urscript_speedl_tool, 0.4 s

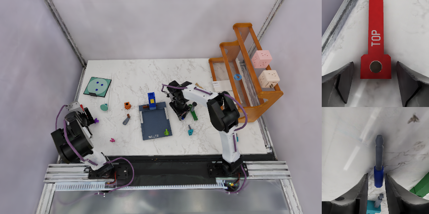R 111 939 473, -3 100 3, 85 2 52, 24. L -467 934 461, -39 51 77, 89 0 45, 63. Camera 953, -1 87 50, 100 1 0

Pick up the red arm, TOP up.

speedl(in_tool([0.000, 0.000, 0.000, 0.00, 0.00, 0.00]), a=5) # right
rq_move(181) # right
speedl(in_tool([0.000, 0.001, 0.000, 0.00, 0.01, -0.01]), a=5) # left
rq_move(228) # left
